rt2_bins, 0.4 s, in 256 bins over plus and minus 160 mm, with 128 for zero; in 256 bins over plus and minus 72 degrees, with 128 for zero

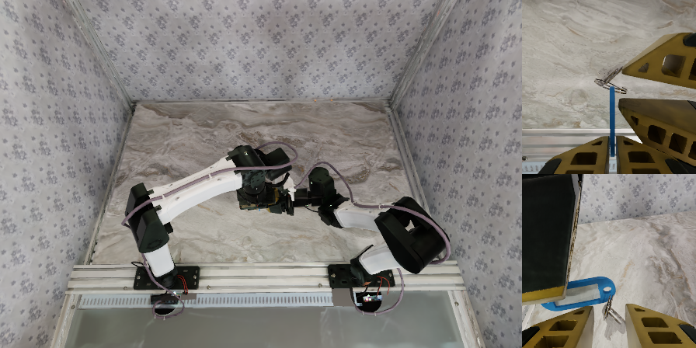R 201 -6 145, 5 98 -19, 99 -7 -8, 19. L 169 12 170, 3 -8 -100, 6 -99 8, 2. Camera -177 0 947, 51 0 -86, -1 -100 -1

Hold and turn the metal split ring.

0 128 128 128 128 128 128 226 128 128 128 128 128 128 255
